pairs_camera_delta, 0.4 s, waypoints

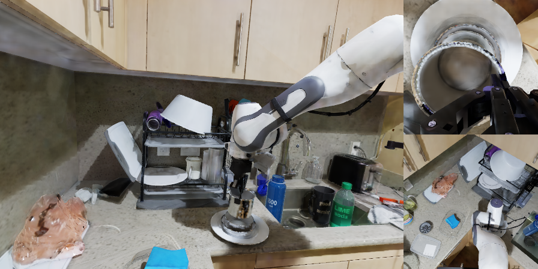R 130 235 756, -5 98 20, -49 16 -86, 4. Camera 494, 6 -98 -17

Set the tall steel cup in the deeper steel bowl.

position x=-2 y=+15 z=+3 rotation rx=+0.1 ry=-0.4 rz=-0.1 grip=-4
